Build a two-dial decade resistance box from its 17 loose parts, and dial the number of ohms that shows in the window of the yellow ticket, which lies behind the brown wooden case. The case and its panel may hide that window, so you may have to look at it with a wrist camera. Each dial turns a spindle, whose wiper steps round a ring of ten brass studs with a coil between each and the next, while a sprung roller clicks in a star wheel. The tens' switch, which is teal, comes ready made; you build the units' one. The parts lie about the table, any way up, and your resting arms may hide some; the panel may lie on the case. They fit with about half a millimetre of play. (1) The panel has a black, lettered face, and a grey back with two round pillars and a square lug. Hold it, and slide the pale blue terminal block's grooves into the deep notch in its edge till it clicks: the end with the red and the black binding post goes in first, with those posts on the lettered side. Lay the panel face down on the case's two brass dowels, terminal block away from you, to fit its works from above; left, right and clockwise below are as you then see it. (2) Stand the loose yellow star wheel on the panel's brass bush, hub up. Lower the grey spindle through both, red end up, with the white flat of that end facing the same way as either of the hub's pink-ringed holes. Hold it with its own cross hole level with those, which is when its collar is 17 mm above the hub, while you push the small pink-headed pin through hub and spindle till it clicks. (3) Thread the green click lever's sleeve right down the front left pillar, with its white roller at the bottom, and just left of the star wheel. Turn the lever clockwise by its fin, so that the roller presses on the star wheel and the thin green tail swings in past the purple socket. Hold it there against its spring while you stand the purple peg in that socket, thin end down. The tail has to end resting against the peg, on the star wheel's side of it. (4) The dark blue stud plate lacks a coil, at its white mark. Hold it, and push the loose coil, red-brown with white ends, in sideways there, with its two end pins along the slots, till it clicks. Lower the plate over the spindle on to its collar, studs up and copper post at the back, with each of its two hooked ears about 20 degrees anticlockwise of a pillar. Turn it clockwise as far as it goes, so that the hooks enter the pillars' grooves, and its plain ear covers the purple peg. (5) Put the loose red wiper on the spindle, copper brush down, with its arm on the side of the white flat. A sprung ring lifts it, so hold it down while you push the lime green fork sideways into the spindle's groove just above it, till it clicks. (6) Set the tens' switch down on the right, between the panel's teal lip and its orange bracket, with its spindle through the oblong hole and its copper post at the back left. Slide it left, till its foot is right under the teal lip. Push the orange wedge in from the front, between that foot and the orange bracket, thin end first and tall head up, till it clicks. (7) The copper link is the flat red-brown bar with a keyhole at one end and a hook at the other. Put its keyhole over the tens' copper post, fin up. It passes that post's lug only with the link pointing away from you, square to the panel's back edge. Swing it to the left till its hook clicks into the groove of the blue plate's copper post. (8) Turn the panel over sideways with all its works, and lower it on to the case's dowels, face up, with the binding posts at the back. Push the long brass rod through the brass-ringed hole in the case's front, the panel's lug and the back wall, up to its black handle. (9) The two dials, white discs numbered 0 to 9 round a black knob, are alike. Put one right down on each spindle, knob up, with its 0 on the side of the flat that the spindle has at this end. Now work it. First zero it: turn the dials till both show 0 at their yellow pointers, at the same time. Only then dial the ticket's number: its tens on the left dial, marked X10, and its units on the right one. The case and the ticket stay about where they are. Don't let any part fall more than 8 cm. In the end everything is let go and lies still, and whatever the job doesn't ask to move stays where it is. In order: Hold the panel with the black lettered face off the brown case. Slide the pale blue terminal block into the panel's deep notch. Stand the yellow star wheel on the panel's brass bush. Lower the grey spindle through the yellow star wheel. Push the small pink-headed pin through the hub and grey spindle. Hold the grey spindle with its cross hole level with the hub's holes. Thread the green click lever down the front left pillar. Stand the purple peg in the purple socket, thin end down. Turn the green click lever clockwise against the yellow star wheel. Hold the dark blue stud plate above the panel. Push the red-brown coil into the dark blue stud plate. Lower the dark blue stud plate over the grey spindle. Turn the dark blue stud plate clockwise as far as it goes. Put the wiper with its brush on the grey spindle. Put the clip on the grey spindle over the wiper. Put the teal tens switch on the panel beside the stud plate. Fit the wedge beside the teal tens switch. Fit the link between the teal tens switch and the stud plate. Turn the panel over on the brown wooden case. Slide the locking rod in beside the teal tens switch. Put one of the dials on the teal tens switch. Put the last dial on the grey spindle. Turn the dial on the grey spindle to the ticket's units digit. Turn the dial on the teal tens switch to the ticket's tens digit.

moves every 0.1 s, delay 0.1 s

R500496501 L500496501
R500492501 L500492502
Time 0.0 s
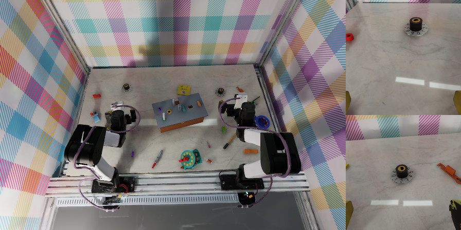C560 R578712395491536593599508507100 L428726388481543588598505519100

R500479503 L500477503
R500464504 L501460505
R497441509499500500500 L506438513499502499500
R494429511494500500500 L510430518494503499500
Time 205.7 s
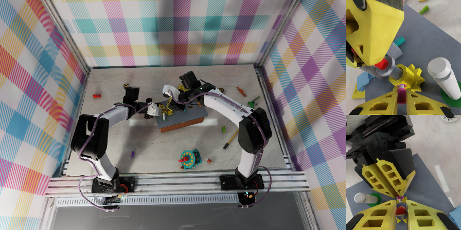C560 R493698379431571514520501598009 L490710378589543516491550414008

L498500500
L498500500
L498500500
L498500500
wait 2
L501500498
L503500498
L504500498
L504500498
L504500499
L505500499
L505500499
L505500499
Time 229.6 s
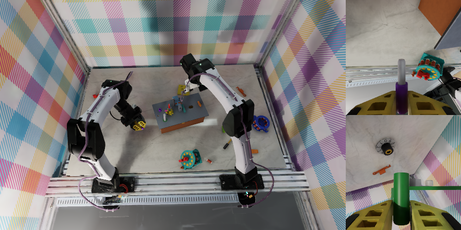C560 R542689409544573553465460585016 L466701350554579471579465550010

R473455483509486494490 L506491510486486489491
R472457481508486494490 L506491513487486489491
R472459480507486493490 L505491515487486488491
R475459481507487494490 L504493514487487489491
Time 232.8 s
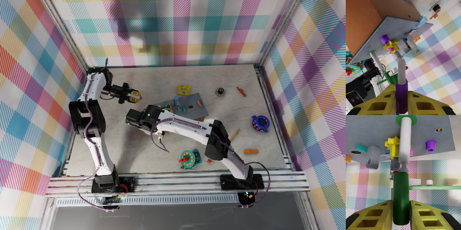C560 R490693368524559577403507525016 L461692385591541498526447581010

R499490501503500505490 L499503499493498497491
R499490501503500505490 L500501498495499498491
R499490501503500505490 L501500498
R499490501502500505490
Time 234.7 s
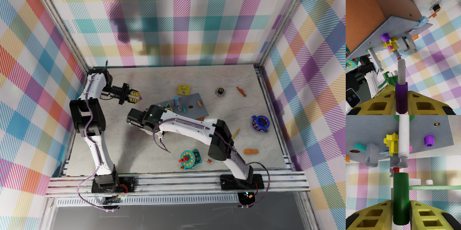C560 R491692368522559578403503525016 L461693385593537497522453585010

R497504497
R497502497
R497501497
R498501497
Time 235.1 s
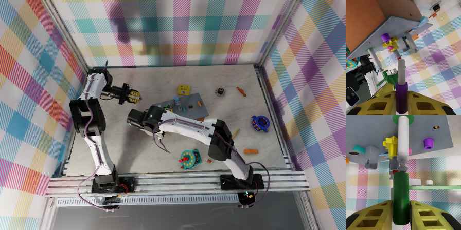C560 R491693368522559578403502525016 L461693385593537497522453585010

R498501497
R498500497
R498500498
R499500499
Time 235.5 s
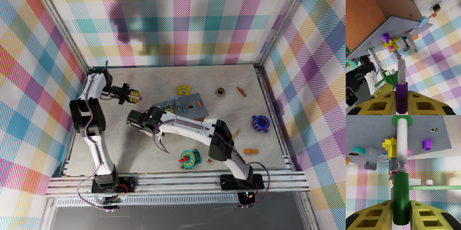C560 R490693367521559578403502524016 L461693385593537497522453585010

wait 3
R500502500
R500503499
R500506499501500500490
R500507499
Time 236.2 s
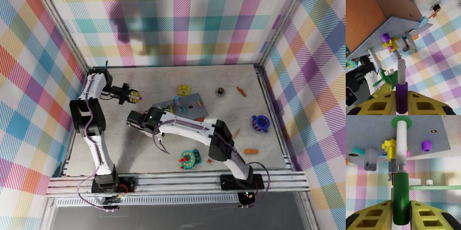C560 R490693367521559578403502524016 L461693385593537497522453585010

R500507501
R501508503501501500490
R502507504
R502504503
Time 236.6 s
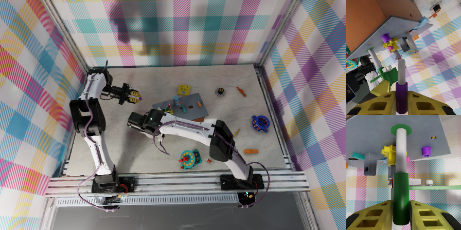C560 R490696367520559578403502524016 L461693385593537497522453585010

R502501503
R502499503
R502499503
R502499503
R502499503
R501499502
hold
R500505501501501500509
R500512501
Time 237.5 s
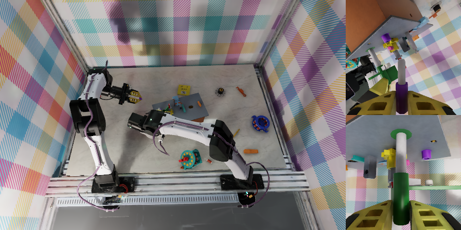C560 R490697367520559578403502524016 L461693385593537497522453585010

R498517499500500500500
R497519498
R497518498
R498522499
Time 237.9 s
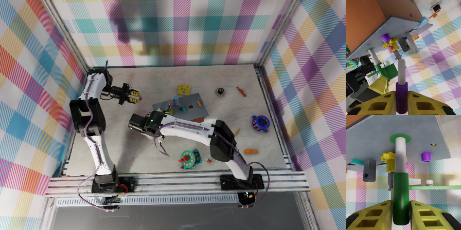C560 R490698367519558579403499524016 L461693385593537497522453585010

R499525500
R499528500
R498524500
R498523499498500498500
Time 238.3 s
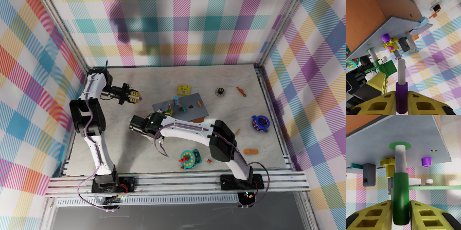C560 R490701367519557580403499524016 L461693385593537497522453585010

R498524499
R499524499498500497500
R499522499
R499520499498500498500
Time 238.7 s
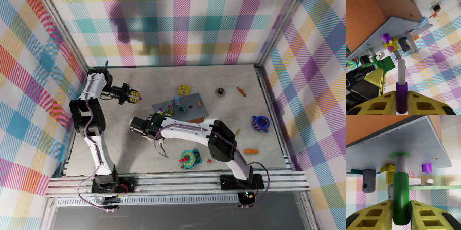C560 R490703367519557580403499524016 L461693385593537497522453585010

R499519499498500498500
R499517500498500497500
R499515499498500497500
R499514499498500497500
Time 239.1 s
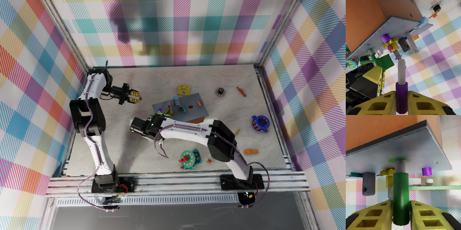C560 R490705367519557580403499524016 L461693385593537497522453585010

R499514499498500497500
R499514499498500497500
R499513499498500497500
R499510499
R500503499
hold
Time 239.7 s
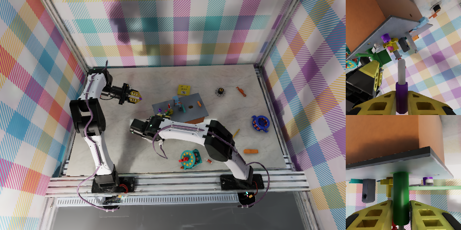C560 R490708367521557579403501524016 L461693385593537497522453585010

hold
R500500500
L499500500
R500500500500500500514
R500500500500500500511
R500499501501500500505
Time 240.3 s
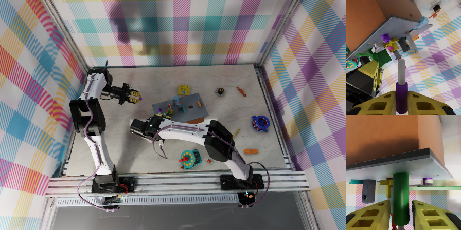C560 R490708367520558579403501524028 L461693385593537497522453585010

hold
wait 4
R499497498 L507500493495499499491
R498494494 L513501485488498498491
R497490489 L518501479483497497491
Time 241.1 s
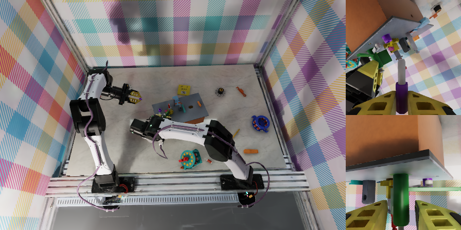C560 R490708367520558579403501524027 L461695384593537496521456587010

R496486484 L521494477484496497491
R497481480499501500500 L523486477486495496491
R500477480499502502500 L523480478487494496491
R511478487494506506500 L522479480487494495491
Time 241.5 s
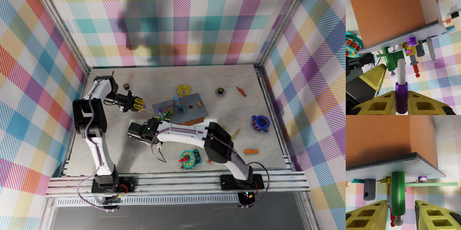C560 R487705362519558579403499524027 L467700375593535490518478596010

R521483492490509510500 L522481481486493495491
R526483496486511515500 L522484481485493494491
R529477497484512520500 L522484480484493494491
R531473496484513522495 L520488487490495495491
